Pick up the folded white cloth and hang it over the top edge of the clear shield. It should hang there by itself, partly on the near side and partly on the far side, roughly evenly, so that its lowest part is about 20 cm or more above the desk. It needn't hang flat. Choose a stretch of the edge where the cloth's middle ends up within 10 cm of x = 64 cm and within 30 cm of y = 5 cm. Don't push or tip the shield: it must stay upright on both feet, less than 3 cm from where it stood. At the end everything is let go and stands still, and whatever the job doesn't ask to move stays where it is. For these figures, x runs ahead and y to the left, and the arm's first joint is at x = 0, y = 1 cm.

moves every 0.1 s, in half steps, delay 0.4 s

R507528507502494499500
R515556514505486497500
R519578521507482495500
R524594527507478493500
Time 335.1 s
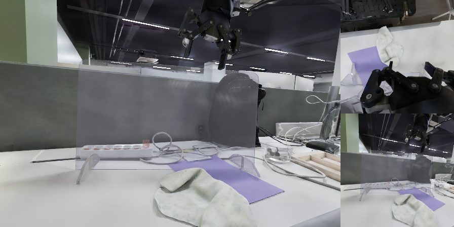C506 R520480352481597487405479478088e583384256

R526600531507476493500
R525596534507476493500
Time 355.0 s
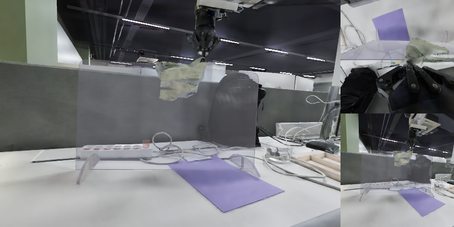C506 R531462418500600499401500485001e566390303

hold
R498500504
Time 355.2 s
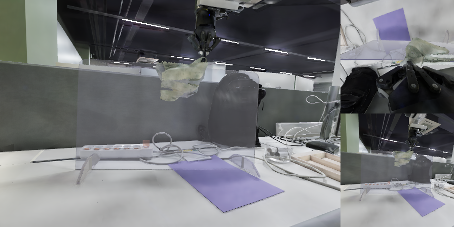C506 R532462418500600500401501485001e566389302

R498500504
R498500504
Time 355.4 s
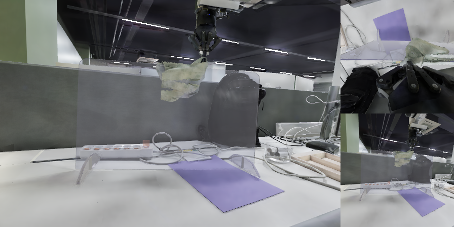C506 R532462417501600501401501486001e566389301

R498500504
R498500504
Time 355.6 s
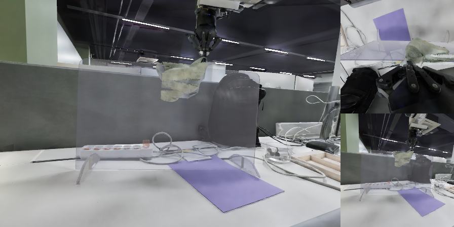C506 R532462417501600501401501486001e566389301

R498500504
R499500506
R499500506498500501538
R499500506498500501538
R499500506498500501536
R499500506498500501526
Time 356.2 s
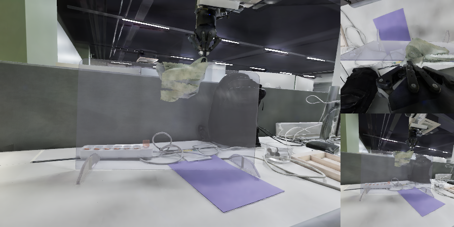C506 R532462417501600501401501486001e566389301

R501500504498500501517
R499498503498500501508
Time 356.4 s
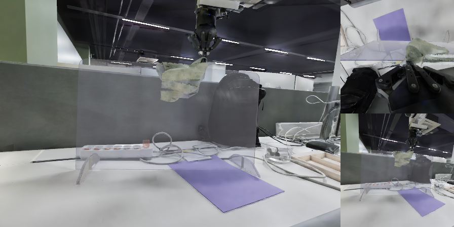C506 R532462417501600501401501486008e566389301

hold
hold
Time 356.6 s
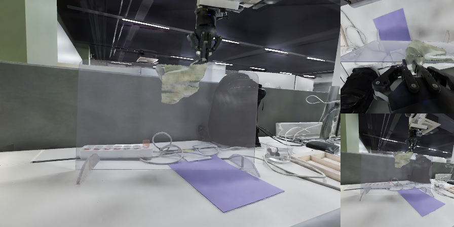C506 R532462417501600501401501486027e566389301

R501498494
R501500494
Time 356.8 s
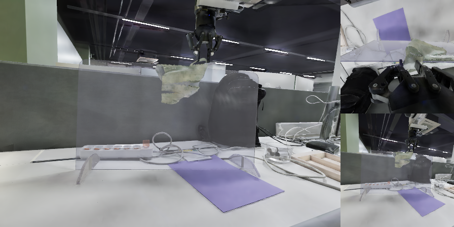C506 R532463418501600501401501486039e566389302

R499500496
R498500497
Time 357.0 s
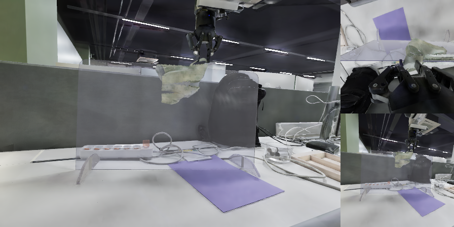C506 R532462418501600501401501486039e566389302

hold
R499458496500500500519
